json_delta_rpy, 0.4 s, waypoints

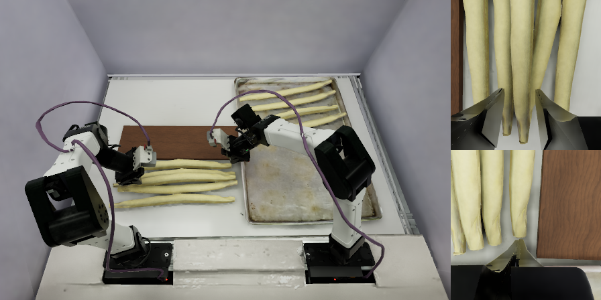R 313 14 44, -3 59 -81, 100 4 -1, 0. L 241 319 81, 9 -57 -82, -99 -16 0, 38. Camera -109 45 859, 50 -1 -87, -1 -100 1

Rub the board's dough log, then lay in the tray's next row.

{"right": {"position": {"x": 4.8, "y": -8.4, "z": -19.9}, "rotation": {"roll": -2.0, "pitch": 0.1, "yaw": -0.5}, "grip": 0.01}, "left": {"position": {"x": 0.0, "y": 0.0, "z": 0.1}}}
